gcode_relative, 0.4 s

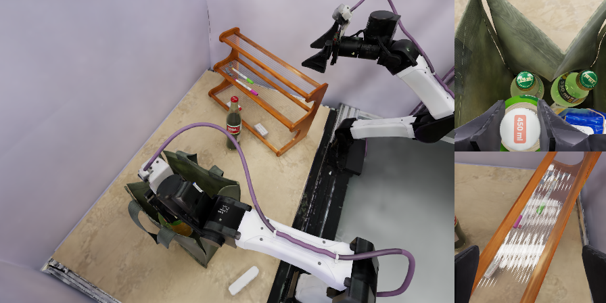R 244 -328 398, 99 -2 -17, 0 -99 11, 90. L 437 285 280, 84 -17 -51, -20 -98 0, 28. Camera 177 438 874, 25 -50 -83, -90 -44 0

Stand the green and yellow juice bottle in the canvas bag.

T2 G91 G1 X2.6 Y-1.0 Z-32.6 A0.2 B1.0 C-0.7 S0.0
